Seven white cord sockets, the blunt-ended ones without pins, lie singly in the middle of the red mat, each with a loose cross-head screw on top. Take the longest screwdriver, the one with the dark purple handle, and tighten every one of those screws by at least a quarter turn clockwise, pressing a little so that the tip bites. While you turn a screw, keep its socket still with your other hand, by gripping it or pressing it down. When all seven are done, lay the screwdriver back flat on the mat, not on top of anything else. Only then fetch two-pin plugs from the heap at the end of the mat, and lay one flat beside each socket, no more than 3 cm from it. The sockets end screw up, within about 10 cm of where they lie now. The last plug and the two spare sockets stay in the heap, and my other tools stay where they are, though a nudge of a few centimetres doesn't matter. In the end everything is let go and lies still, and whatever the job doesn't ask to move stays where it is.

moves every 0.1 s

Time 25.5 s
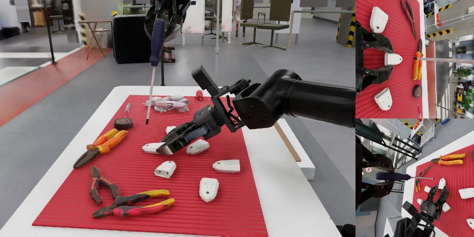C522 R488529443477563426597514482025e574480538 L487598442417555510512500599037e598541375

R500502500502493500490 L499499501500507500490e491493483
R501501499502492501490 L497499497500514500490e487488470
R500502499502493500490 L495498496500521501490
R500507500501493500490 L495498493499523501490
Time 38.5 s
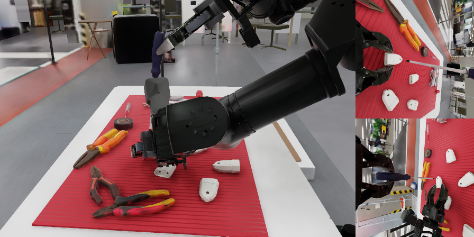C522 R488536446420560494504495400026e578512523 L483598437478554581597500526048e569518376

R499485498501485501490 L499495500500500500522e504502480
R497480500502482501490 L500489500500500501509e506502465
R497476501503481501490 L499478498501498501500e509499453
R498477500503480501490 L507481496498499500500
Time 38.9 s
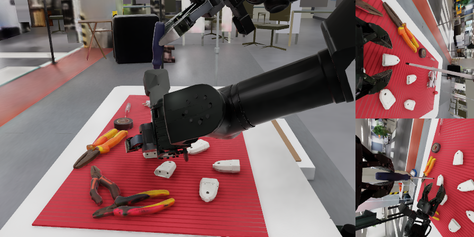C522 R488531444424561477528498404026e577504530 L482594437477555580596500528063e571518366

R500485495502481501490 L505481494500491501506
R503492490502482501490 L507491489501484500505
R507499483503481501490 L512500486501480499509
R508501482503481501490 L511502485501478500507
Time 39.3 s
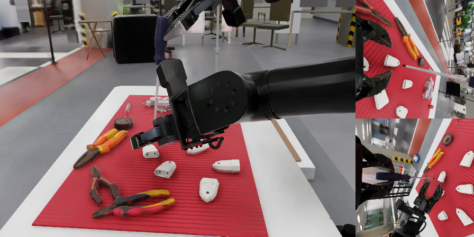C522 R491527438436561455558501419026e575496533 L484589431455555571585501553070e582519347

R509502481502481500490 L511503485501478500510
R508501481502482500490 L511503485501478499507
R508501481503482501490 L510503485501478499508
R510502478503481501490 L508503484501477500505
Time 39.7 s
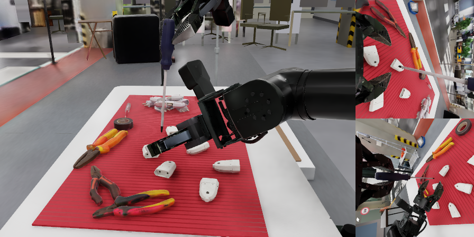C522 R495528429451563440579504439026e573491533 L487589424434554552562501578080e593523340

R510503478503481501490 L508504484501477500500
R510502478502481501490 L509505485501478499500
R508501483502485500490 L507504490501484499500
R505502488502489500490 L504503495502489500500e513513508
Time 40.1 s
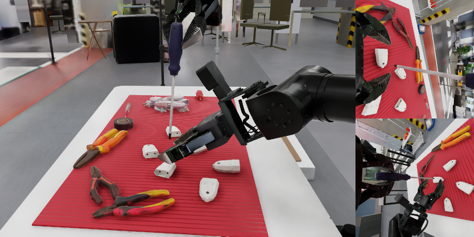C522 R499529422466565432591505458026e570486530 L491590419423555533540501592081e599527340

R502500493501494501490 L500502496501494500500e508509507
L499503499
L496501498
L497502499
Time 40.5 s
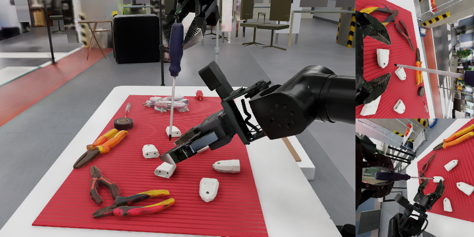C522 R499530421468565431593506463026e570485529 L491590418422555530536501593081e601529341

L497502499
L497502499
L498502499
hold
hold
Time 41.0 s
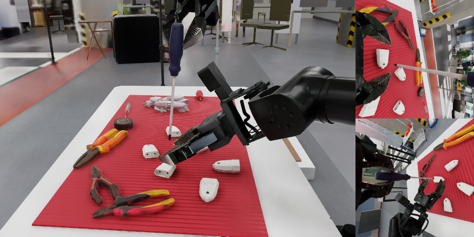C522 R499529421468565431593506463026e570485529 L491590418421554529535501594081e601529342

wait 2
R500500500500497500490 L500508500
R500500500501493500490 L500516500
R498501502501493500490 L502521500
R498501502501493501490 L503521501
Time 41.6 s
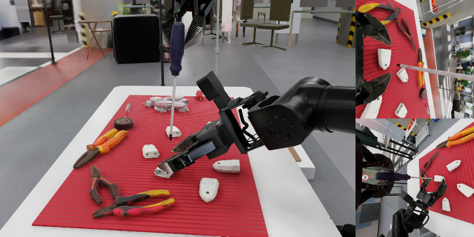C522 R500529420475565428596506473026e569483529 L490596418421554529535501594081e601531344

R499502502501493500490 L502515500
R499501502501493500490 L502512500
R498501501501492501490 L501506500500500500468
R499501501501492500490 L502503501500500499468
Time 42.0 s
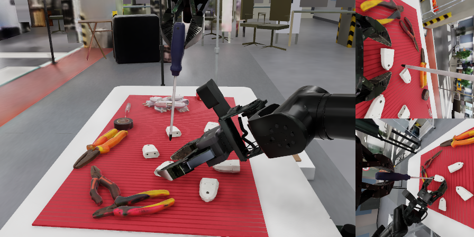C522 R500529420483566427598508484026e568482528 L490599418421554529535500594076e602532345

R499502502501493500490 L502502501500500499474
R498501502501493501490 L501501501500500500490
R498501502501493500490 L501501502500503500490
R498501501501493500490 L501501502500506500490
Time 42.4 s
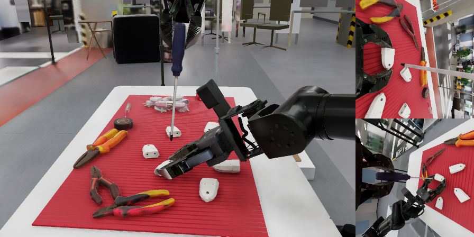C522 R501529420492567426600508496026e567480526 L491599419422554531537500593060e601532345

R498505502501493500490 L500501500500512500490
R498509502501493500490 L500501500499518500490
R498511502501493500490 L498501498498520500490
R499511502501493500490 L497501499499521500490
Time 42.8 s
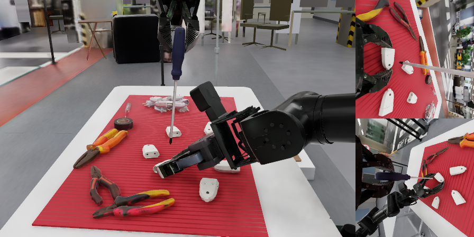C522 R501531420500567426599509508026e566480522 L491599421432554549558499581061e598527341

R499512502501493500490 L497501499499521500490
R499512502501493500490 L497501498499521501490
R499512501501493500490 L497501499499522501490
R498512502501493500490 L496501500499521500490
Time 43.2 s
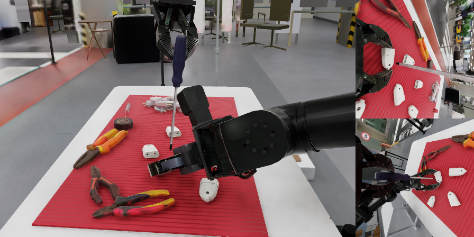C522 R501536420510569428597509522026e564482517 L492599422455554572585500553061e590523343

R498512502501493500490 L496501502499520500490
R498512502501493500490 L496501501499519500490
R499510501501495500490 L496501500499513500490
R498508501 L495501499499507501490
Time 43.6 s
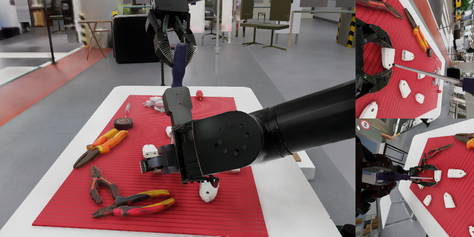C522 R501539420516570430595510531026e563484512 L491599423473554580594500533061e582522351

R498504502 L498501499499503501490
R499502501 L498501499
hold
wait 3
R501503502
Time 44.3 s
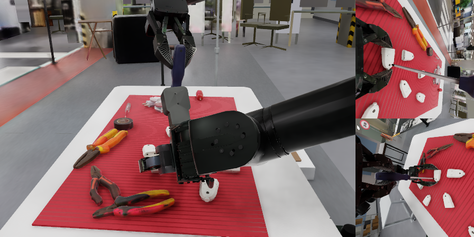C522 R501540420516570430595509531026e563484511 L491599423474554580595501530061e580522353

R502505503
R501505503
R500504502
R499502501
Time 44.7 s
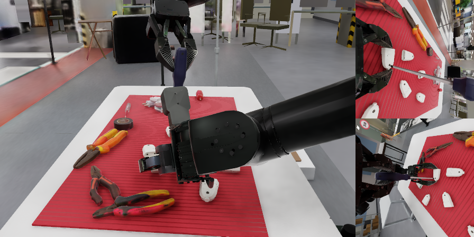C522 R502542421516570430595509531026e563485512 L491599423474554580595501530061e580522353

R499501501
hold
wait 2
R499502501
R499503501
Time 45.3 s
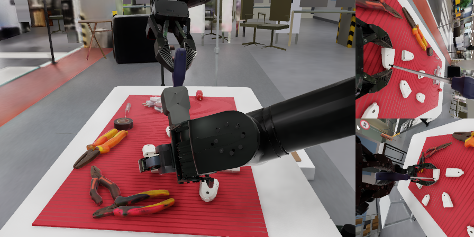C522 R501542421516570430595509531026e563485512 L491599423474554580595501530061e580522353

R500504501
R501504500
R501504500
R500503500
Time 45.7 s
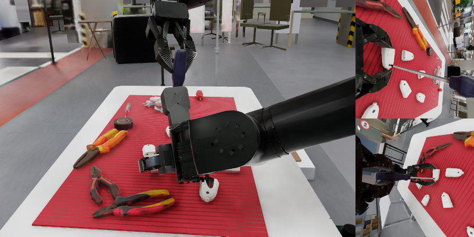C522 R501543421516569430595510531026e563485512 L491599423474554580595501530061e580522353

R500503501
R500503501
R500503501
R500503501
R500503501
R500503501
R501502501
R501502501
R500502501
R500502501
R500502501
R500502501
R500502501
R501502501
hold
R500503501500503499490
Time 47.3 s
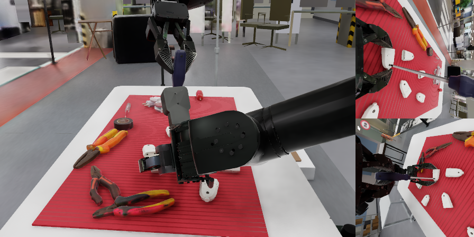C522 R501543421516569430595510531025e563485512 L491599423474554580595501530061e580522353

R499503502500508499490
R499504502499514499490
R500503502499518499490
R502503502499519499490
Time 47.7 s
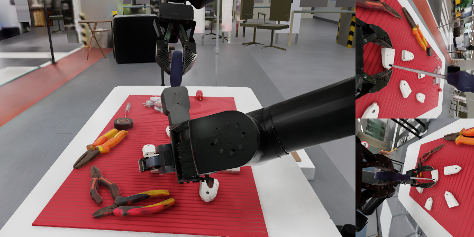C522 R499543421499568426599509508026e566486521 L491599423474554580595501530061e580522353

R503503501499518499490
R503502501499518498490
R503502501499519498490
R504503501499519498490
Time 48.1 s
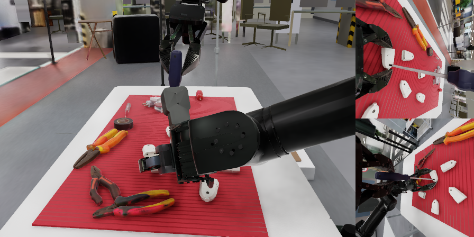C522 R499543421479566428597508478026e570488528 L491599423474554580595501530061e580522353

R504503501499518498490
R504502501499518498490
R504502501498519498490
R504503501498518498490
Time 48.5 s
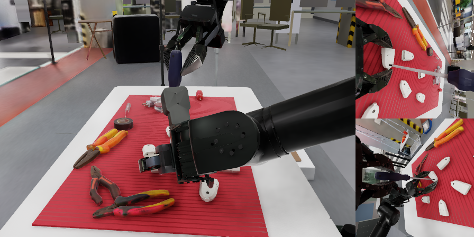C522 R498543421462565434589506454026e572493529 L491599423474554580595501530061e580522353

R503503501498518498490
R503503500499519498490
R504503500499518498490
R504503500498518498490
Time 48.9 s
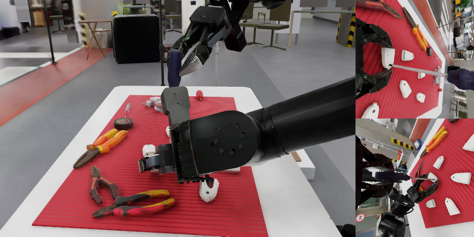C522 R498543422443564448569504428026e574502526 L491599423474554580595501530061e580522353

R504503500498518498490
R504503499498518498490
R503503499498519498490
R503503498498519498490
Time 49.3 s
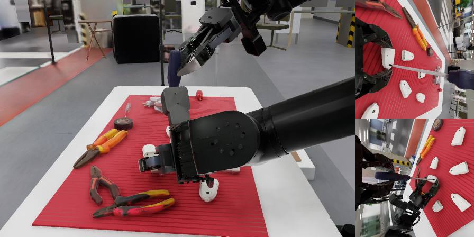C522 R498543423431563466546501411026e576510519 L491599423474554580595501530061e580522353

R504503498498518498490
R503503499498518497490
R503503499497518497490
R503503499497518498490
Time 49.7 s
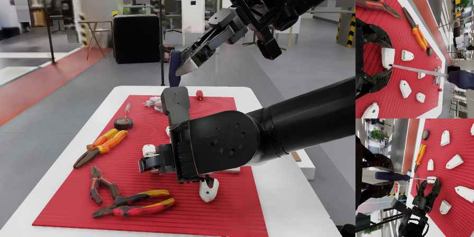C522 R498544423425564482522499402026e577517510 L491599423474554580595501530061e580522353

R503503498498519498490
R502503498498519498490
R502503498498518498490e498501475
R502501498498510498490e494493490
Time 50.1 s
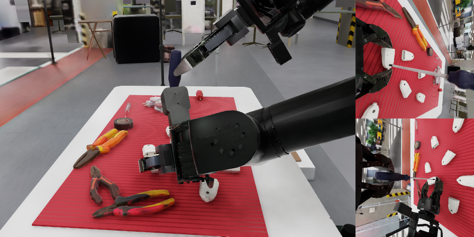C522 R498544424424565503492496400026e578520499 L491599423474554580595501530061e580522353

R501500497
hold
hold
hold
hold
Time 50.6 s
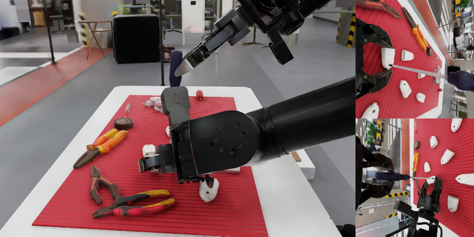C522 R499544423424565503492496400026e577519498 L491599423474554580595501530061e580522353

hold
hold
hold
R499498501
R499496501
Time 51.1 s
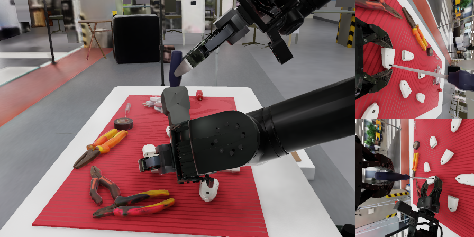C522 R498544423425566503492495400026e576518499 L491599423474554580595501530061e580522353

R499492501
R499488501e490486505
R499481500500493502490e487480518
R499475499501484504490
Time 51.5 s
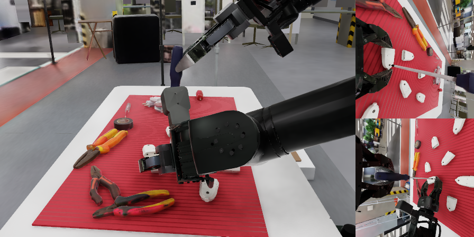C522 R499541423425566498499496400026e574514503 L491599423474554580595501530061e580521353

R499477499501485503490 L500500499500500499526
R498480499501488503490 L500500499500500499526
R498478497500484503490 L501492500501500500521
R498474498500480503490e493472530 L500484502501501500509
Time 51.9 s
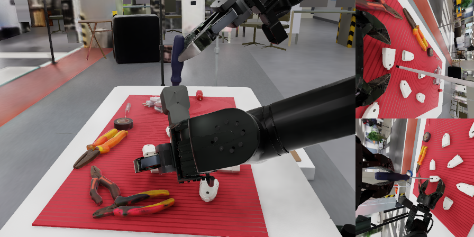C522 R499535423427565481523497403026e572507513 L491598423475555579595500530085e581521351

R497471498501479504490e493469529 L502475499501499500500
R499474497502479505490 L502467498501496501500
R506483491501480504490 L508477491501489501500
R511489486500480504490 L515489487501483500500
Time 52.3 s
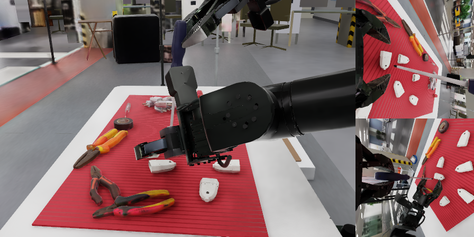C522 R501528420434563459552500415026e570497522 L491589419463555575590501543086e587517339

R516494482501479504490 L522499484501481499500
R517497482502480504490 L522499484501480499500
R517498481501480503490 L522501483501480499500
R517498481501479503490 L522500484501480500500
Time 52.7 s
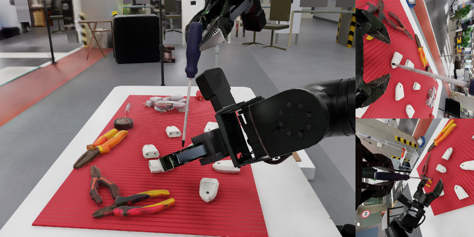C522 R509529412447562442576503435026e570493525 L498590410441554559572502570086e601516328

R516498482501480504490 L522501483501479499500
R517498481501480504490 L522501484501479499500
R518500481502479503490 L520500483501480499500e526505494
R518499481502479503490 L520501484502480499500e525507497
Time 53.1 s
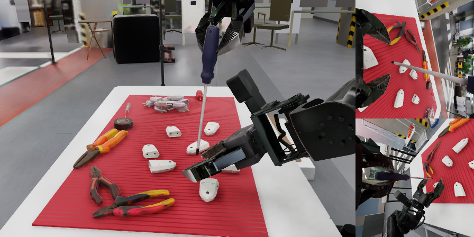C522 R516530405466562429592507461026e569490525 L505590401425555537545502589086e611516324

R517499480501480503490 L519501483502479500500
R518499479501480503490 L520501486502479500500
R514500484501484503490 L516501491502484499500
R510499487501488503490 L511500496502490499500
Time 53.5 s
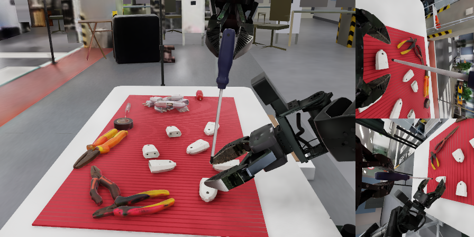C522 R523530398483562423599509486026e567486523 L512591394418555516520501598086e617519324

R506498492501493502490 L504498498501495500500
R502497495 L501499502
R500496497 L499499503
R502497497 L499499502
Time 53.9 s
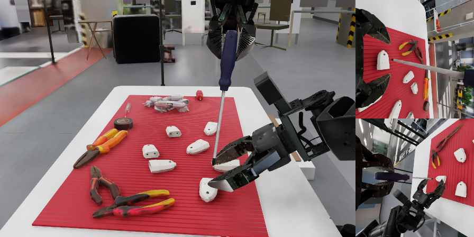C522 R523531398485563423599510489026e567485522 L513591394417555514517501599086e618520325

R502496496 L499499502
R502496497 L499499501
R501497497
R500498498
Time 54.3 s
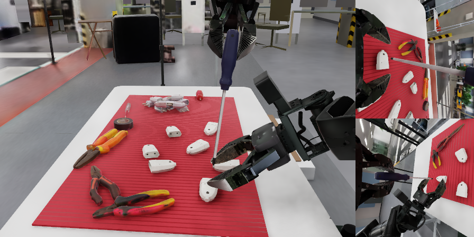C522 R524530397485562423599511490026e567485522 L512591394417554514517501599086e618520325

hold
hold
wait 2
R500500500500496500490 L500508501
R501500500501493501490 L500515501
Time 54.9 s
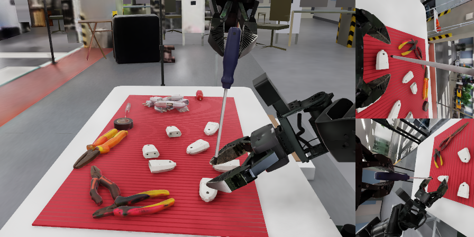C522 R524529397488562422599511494026e566484522 L512592394417554514517500599086e618521326

R499502502502492501490 L502519500
R500502501502491501490 L502519500
R498503502502492501490 L502515500
R500502501502492501490 L501511500
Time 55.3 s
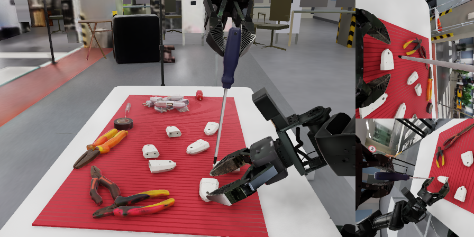C522 R524529397497563423599513508026e565482521 L512599394417554514517500599086e619524328

R499502501502492501490 L501505500500501500464
R499502501502492501490 L501502500500501500464
R499503502502492501490 L500500499500500500469
R499502501502492501490 L500500499499500500486
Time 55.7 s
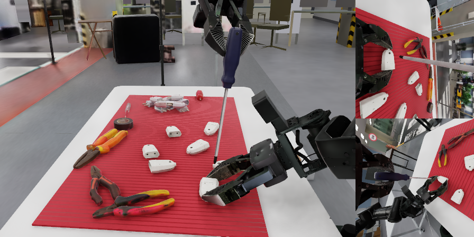C522 R525529397506565424597515521026e564480518 L512599394417554515517500598061e619524328

R499507501502492501490 L502500500499504500490
R499510501502492501490 L502500501500507500490
R499513502503492501490 L504500502500515500490
R499512502502492501490 L505500503499521500490
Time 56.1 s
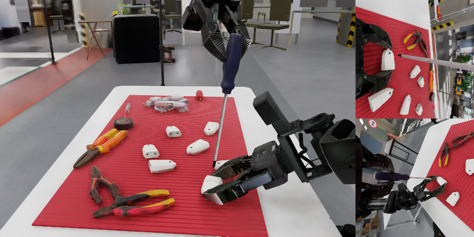C522 R525532397515567427593516534026e563479514 L514599397421554530534498594061e618520325

R499512502502492501490 L505501499498522501490
R499513502502492501490 L505500500499523501490
R500513501502492500490 L505501500499524500490
R499513501502492500490 L504501499498524500490
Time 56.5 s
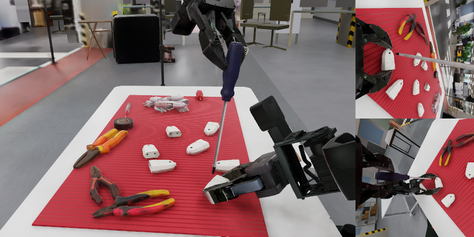C522 R525536397523569431587517546026e562481510 L517599399437554556565499576061e615514321

R499513501502492501490 L504501500498523501490
R499513502502492501490 L504500500499522501490
R499511502502495500490 L502500499499515500490
R498509501501498500490 L499501499499509500490
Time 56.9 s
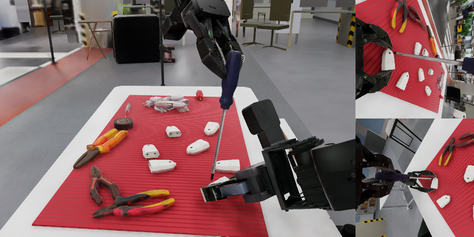C522 R525540397528571435582517555026e562482505 L519599399454555570584500555061e611513321

R500505501 L500500501500504500490
R500504501
R500502501
R500502501
R501502501
R501502501
R500502501
